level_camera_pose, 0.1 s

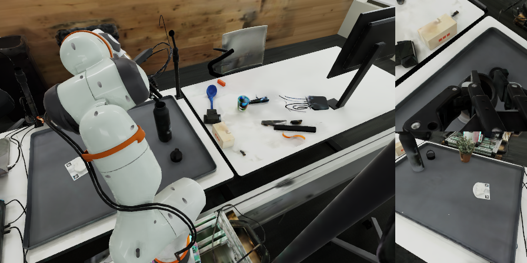R -169 603 750, 70 67 -25, -34 0 -94, 25. Camera 879, 1 74 67, 100 -1 0
R458651438570567475466500406025

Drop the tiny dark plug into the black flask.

R459649438570567475466500406025
